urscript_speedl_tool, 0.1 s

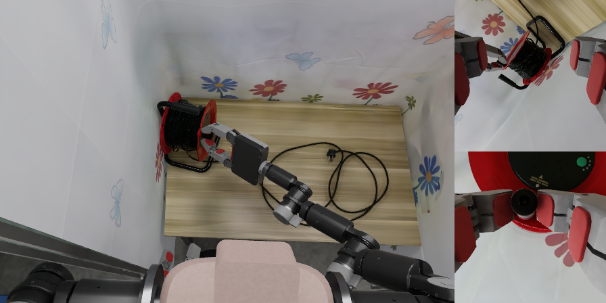R -64 1271 533, -73 36 58, -9 79 -61, 22. L -137 1324 136, 17 32 93, -78 62 -6, 106. Camera 1531, 1 94 35, 100 -1 0

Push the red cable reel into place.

speedl(in_tool([0.064, 0.001, -0.081, 0.07, -0.10, -0.43]), a=5) # right
rq_move(204) # right
speedl(in_tool([-0.102, -0.102, 0.154, 0.23, -0.25, 0.84]), a=5) # left
rq_move(0) # left
